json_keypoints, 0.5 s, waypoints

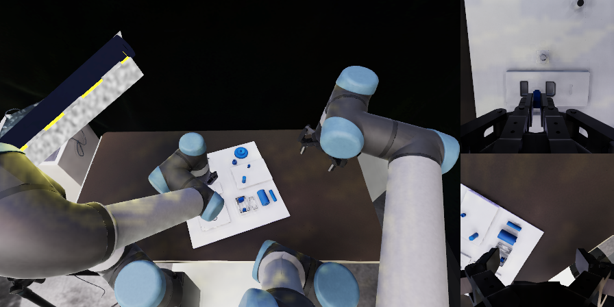R 329 -238 309, -1 3 -100, -65 -76 -1, 85. L 359 130 64, 1 0 -100, 32 -95 1, 8. Camera -87 9 934, 57 2 -82, 1 -100 -1
{"right": {"points": [331.0, -241.2, 428.9, 363.3, -198.0, 309.5, 295.3, -277.9, 308.3]}, "left": {"points": [358.2, 131.1, 183.7, 363.9, 117.1, 63.8, 354.7, 143.9, 63.6]}}

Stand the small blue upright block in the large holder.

{"right": {"points": [331.0, -241.2, 428.8, 363.2, -198.0, 309.4, 295.2, -277.9, 308.3]}, "left": {"points": [309.5, -21.9, 199.1, 313.4, -31.6, 79.2, 306.9, -12.6, 79.1]}}
